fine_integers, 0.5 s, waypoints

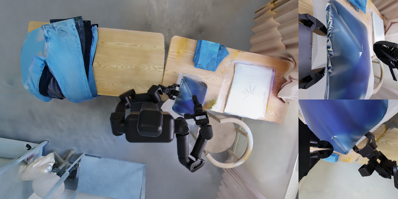R 179 -370 151, 76 14 -64, 63 11 77, 0. L 196 -265 15, -21 -68 -71, -95 30 -1, 94. Camera 350 -2 1600, -13 0 -99, 0 -100 0
17880,-37006,15147,15685,18656,8794,0,19578,-26473,1459,14402,-19735,6069,9440

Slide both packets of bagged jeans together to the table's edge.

17878,-36992,15141,15701,18666,8778,0,18580,-27577,1319,14366,-19720,5957,9440
